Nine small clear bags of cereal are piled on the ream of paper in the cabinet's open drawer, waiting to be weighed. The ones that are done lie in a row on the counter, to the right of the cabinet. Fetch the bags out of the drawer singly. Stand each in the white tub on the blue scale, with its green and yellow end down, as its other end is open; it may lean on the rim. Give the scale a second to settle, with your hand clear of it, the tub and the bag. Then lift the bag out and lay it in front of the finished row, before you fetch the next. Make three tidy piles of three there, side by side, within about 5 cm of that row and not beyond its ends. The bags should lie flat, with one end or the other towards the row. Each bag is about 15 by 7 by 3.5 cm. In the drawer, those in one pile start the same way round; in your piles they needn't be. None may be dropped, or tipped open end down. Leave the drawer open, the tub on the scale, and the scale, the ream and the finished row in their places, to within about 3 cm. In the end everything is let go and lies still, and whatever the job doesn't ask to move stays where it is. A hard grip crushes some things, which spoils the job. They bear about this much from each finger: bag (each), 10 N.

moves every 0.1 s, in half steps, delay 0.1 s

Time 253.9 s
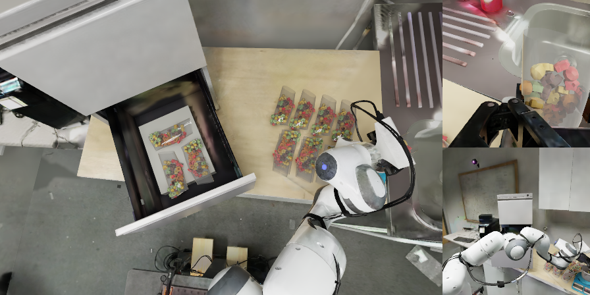C574 R621701295582552524528501404060e501635194

R475396484
R476440477495504504500
R477484476495504504500
R481508478494504506500
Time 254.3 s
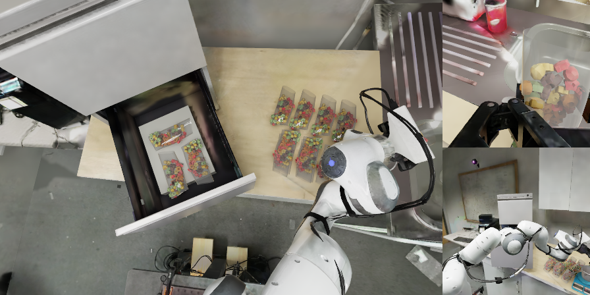C574 R620687296582551526529501404060e499627192

R483512481495504504500
R487504483495504504500
R487496486496504503500
R492492491
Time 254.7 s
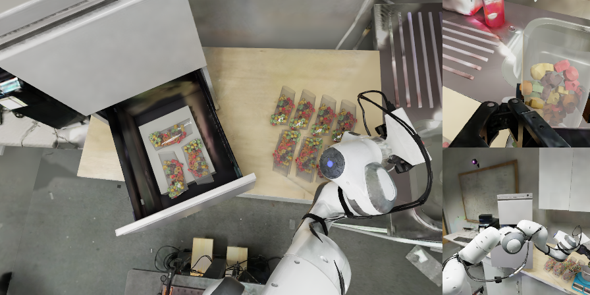C574 R619689294581553524528500404060e499626191

R495492493
R498498495
hold
R502504501
